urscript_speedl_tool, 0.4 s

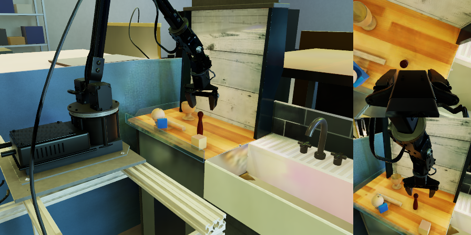R 73 221 783, 19 95 25, 85 -3 -52, 56. Camera 324, 0 32 95, 100 0 0

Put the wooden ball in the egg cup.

speedl(in_tool([0.012, -0.044, -0.042, 0.05, -0.08, -0.26]), a=5)
rq_move(0)
